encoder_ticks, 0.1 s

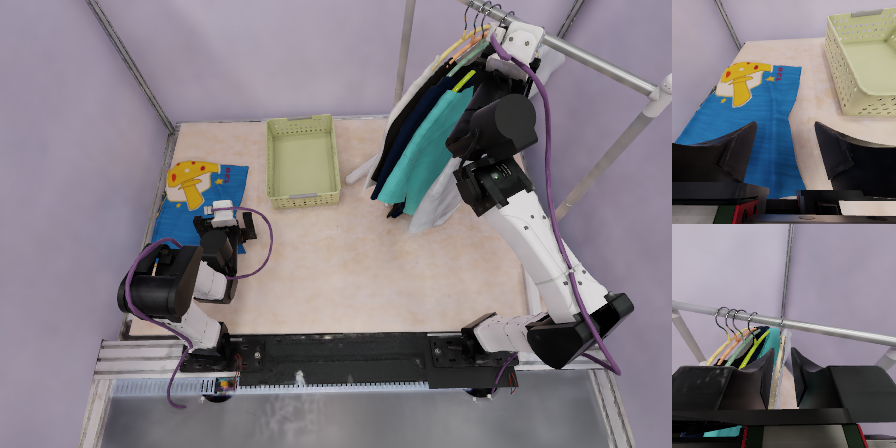R joints 28 76 88 18 59 -32, 362 -293 524, 80 -55 24, -59 -81 9, 28. L joints -5 94 9 75 -13 3, 355 314 60, 98 14 -16, 13 -99 -9, 91. Camera -145 0 937, 47 2 -88, -2 -100 -3
2366,2910,3051,2254,2722,1681,28,1987,3116,2155,2902,1899,2083,91

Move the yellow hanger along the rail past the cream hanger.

2325,2934,3073,2226,2677,1728,28,1987,3116,2155,2902,1899,2083,91
